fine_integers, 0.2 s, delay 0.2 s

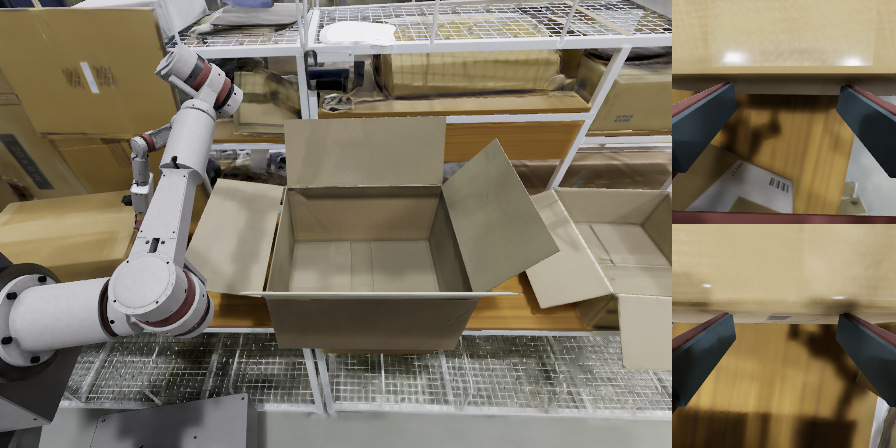R 587 -81 231, 11 36 -93, 99 -1 11, 74. L 595 405 231, 8 -36 -93, -100 1 -9, 73. Base. Head 18 45. Camera -271 -594 981, 71 -8 -70, -14 -99 -3
58696,-8093,23084,-20578,-20754,-4998,7445,59503,40462,23052,20274,-20825,4726,7346,0,0,0,3205,7934

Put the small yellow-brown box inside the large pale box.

58440,-8929,25023,-20564,-20750,-4992,7298,59161,39628,25019,20276,-20810,4726,7307,12,-3,-2,3201,7935
